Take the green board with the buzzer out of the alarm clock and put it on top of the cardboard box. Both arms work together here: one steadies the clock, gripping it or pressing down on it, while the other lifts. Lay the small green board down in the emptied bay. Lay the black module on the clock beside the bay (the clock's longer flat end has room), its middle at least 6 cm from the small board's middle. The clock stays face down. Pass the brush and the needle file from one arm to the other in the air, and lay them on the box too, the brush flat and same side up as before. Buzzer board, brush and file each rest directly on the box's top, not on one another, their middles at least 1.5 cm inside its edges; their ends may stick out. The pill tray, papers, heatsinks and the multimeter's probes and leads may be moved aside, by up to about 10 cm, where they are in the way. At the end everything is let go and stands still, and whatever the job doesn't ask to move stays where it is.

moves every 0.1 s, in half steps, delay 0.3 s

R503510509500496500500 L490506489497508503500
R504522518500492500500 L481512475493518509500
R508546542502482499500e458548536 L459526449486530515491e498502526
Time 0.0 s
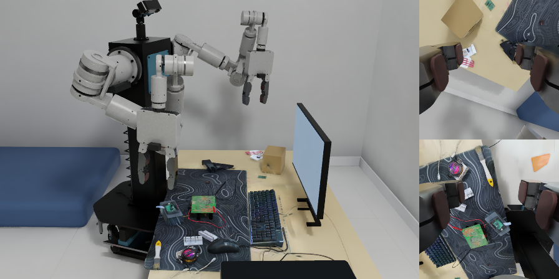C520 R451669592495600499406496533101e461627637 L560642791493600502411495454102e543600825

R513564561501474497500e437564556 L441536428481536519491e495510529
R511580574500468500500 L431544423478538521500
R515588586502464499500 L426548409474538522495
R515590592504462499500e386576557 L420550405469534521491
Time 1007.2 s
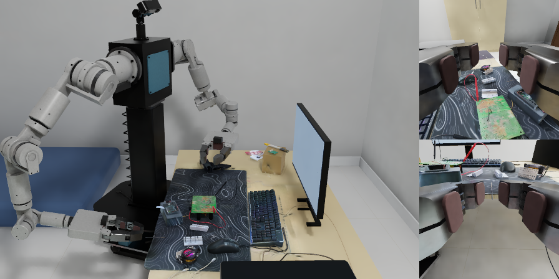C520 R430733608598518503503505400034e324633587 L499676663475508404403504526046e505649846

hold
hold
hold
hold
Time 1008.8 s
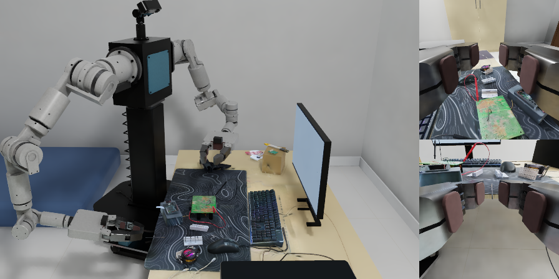C520 R430734608598518504503505400034e324633587 L499676663475508404403504526046e505649846

hold
hold
hold
hold
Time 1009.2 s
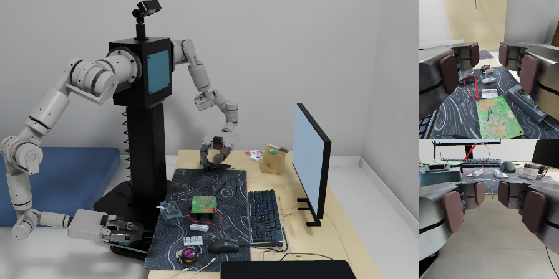C520 R430734608598518504503505400034e324633587 L499676663475508404403504526045e505649846

hold
hold
hold
hold
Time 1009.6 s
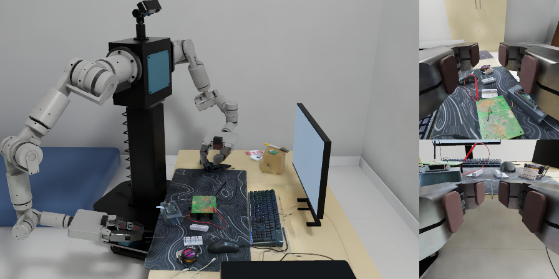C520 R430734608598518504503505400034e324633587 L499676663475508404403504526046e505649846

hold
hold
hold
hold
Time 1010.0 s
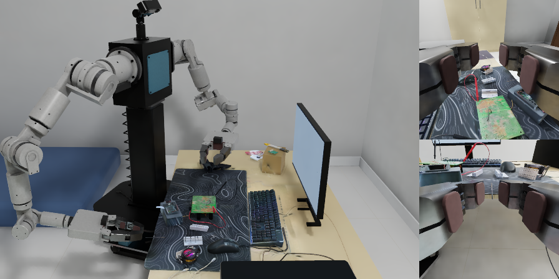C520 R430734608598518504503505400034e324633587 L499676663475508404403504526045e505649846

hold
hold
hold
hold
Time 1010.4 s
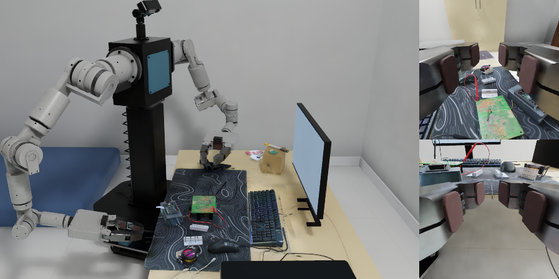C520 R430734608598518504503505400034e324633587 L499676663475508404403504526045e505649846

hold
hold
hold
hold
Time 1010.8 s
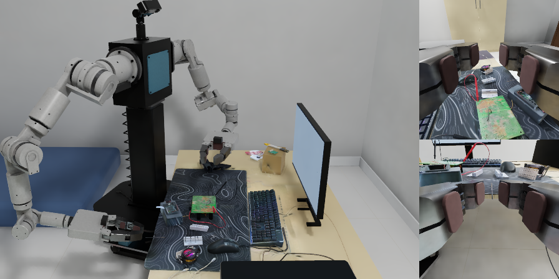C520 R430734608598518504503505400034e324633587 L499676663475508404403504526045e505649846

hold
hold
hold
hold
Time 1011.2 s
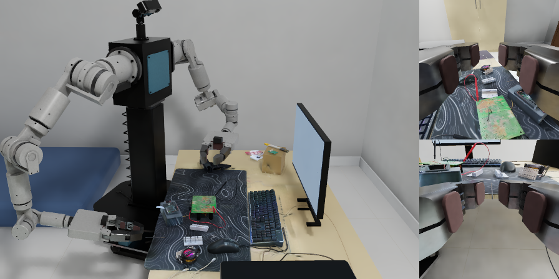C520 R430734608598518504503505400034e324633587 L499676663475508404403504526045e505649846

hold
hold
hold
hold
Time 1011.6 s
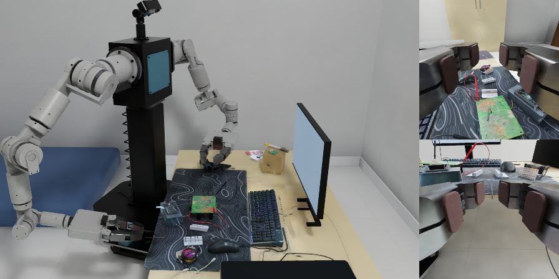C520 R430734608598518504503505400034e324633587 L499676663475508404403504526046e505649846

hold
hold
hold
hold
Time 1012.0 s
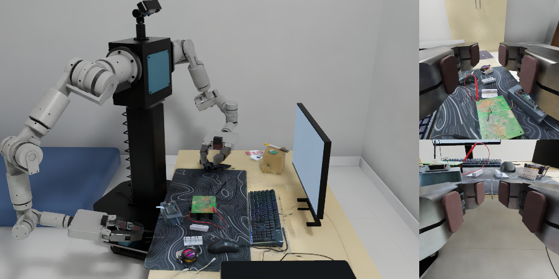C520 R430734608598518504503505400034e324633587 L499676663475508404403504526045e505649846

hold
hold
hold
hold
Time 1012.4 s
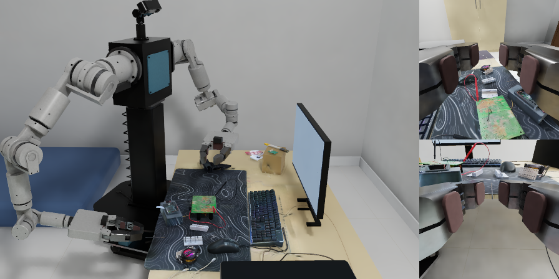C520 R430734608598518504503505400034e324633587 L499676663475508404403504526046e505649846

hold
hold
hold
hold
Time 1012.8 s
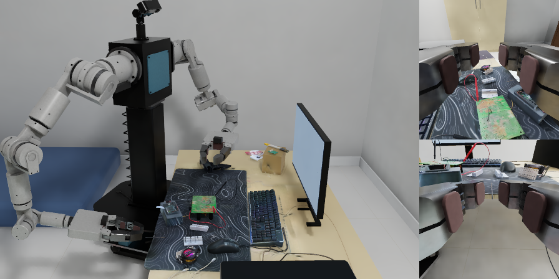C520 R430734608598518504503505400034e324633587 L499676663475508404403504526045e505649846

hold
hold
hold
hold
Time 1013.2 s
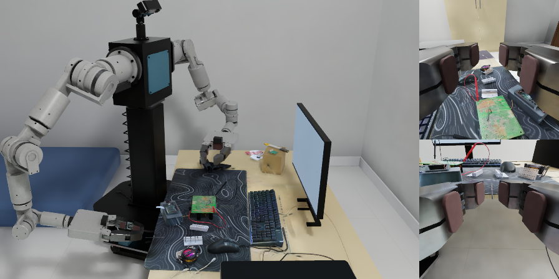C520 R430734608598518504503505400034e324633587 L499676663475508404403504526046e505649846

hold
hold
hold
hold
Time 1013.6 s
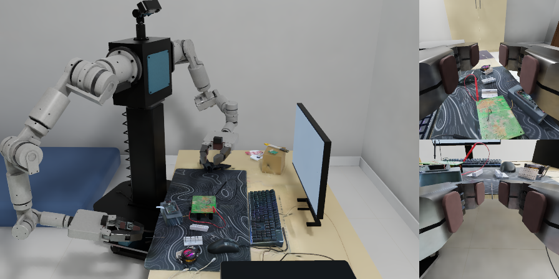C520 R430734608598518504503505400034e324633587 L499676663475508404403504526045e505649846

hold
hold
hold
hold
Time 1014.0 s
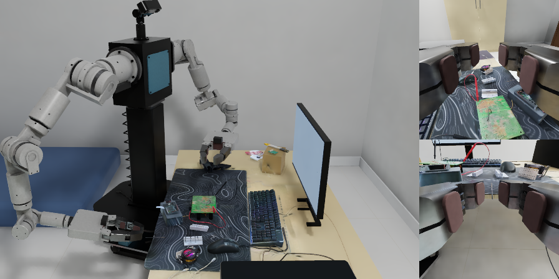C520 R430734608598518504503505400034e324633587 L499676663475508404403504526045e505649846

hold
hold
hold
hold
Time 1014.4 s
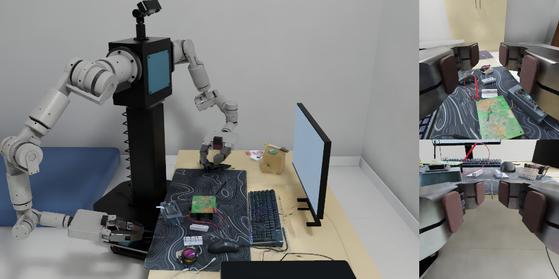C520 R430734608598518504503505400034e324633587 L499676663475508404403504526045e505649846

hold
hold
R506506498
R510512499
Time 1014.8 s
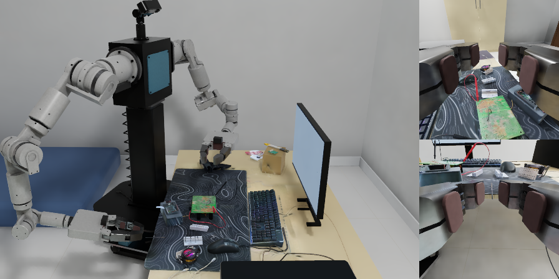C520 R430734608598518504503505400034e324633587 L499676663475508404403504526045e505649846

R515514501
R517514500e498514526
R519512500499500498494e497510527
R517510494497502499494
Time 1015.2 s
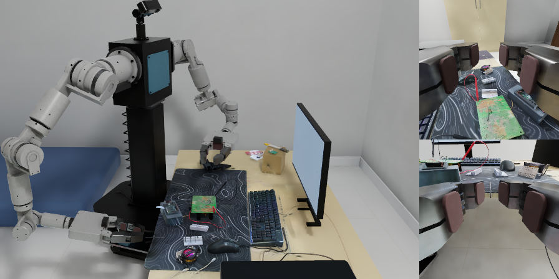C520 R431735607598519503503504400034e325634588 L499676663475508404403504526045e505649846

R517508500
R517504500
R515502501
R515502501
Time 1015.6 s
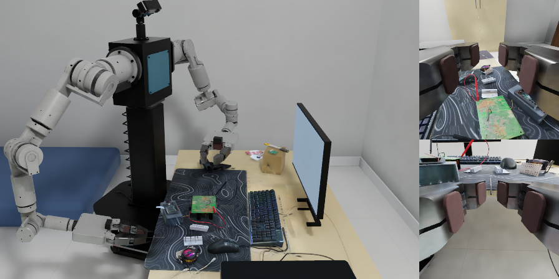C520 R434738607598518503503504400028e325637591 L499676663475508404403504526045e505649846

R509500501
hold
hold
hold
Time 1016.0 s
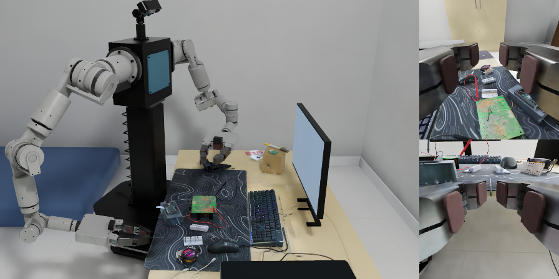C520 R437739607598518503503504400028e326637591 L499676663475508404403504526046e505649846

hold
hold
hold
hold
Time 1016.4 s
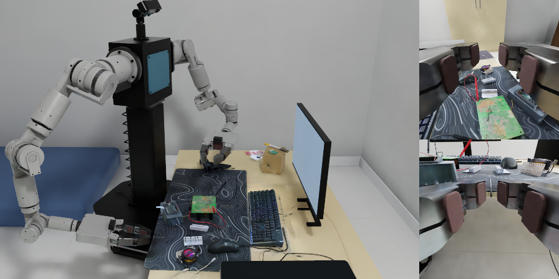C520 R437738607598518503503504400028e326637591 L499676663475508404403504526045e505649846

hold
hold
hold
hold
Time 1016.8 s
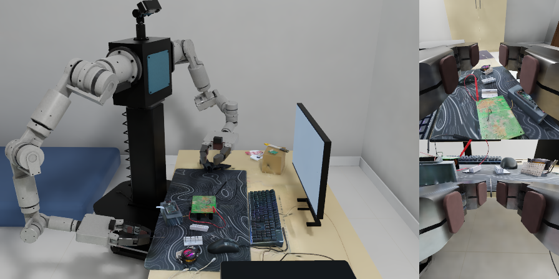C520 R437738607598518503503504400027e326637591 L499676663475508404403504526046e505649846

hold
hold
hold
hold
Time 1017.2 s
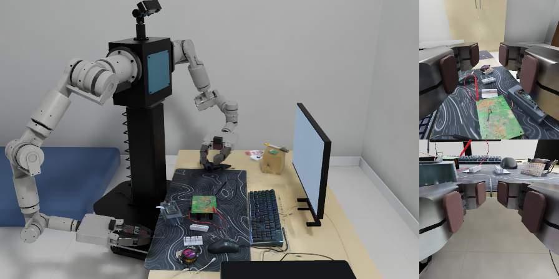C520 R437738607598518503503504400028e326637591 L499676663475508404403504526045e505649846

hold
hold
hold
hold
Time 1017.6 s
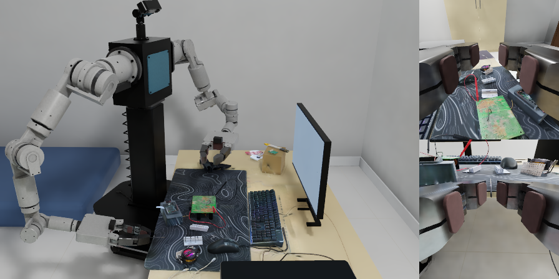C520 R437738607598518503503504400028e326637591 L499676663475508404403504526046e505649846

hold
hold
hold
hold
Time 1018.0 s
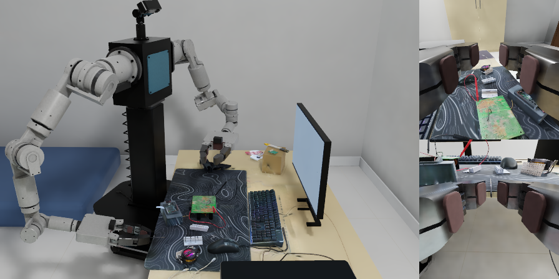C520 R437738607598518503503504400027e326637591 L499676663475508404403504526045e505649846

hold
hold
hold
hold
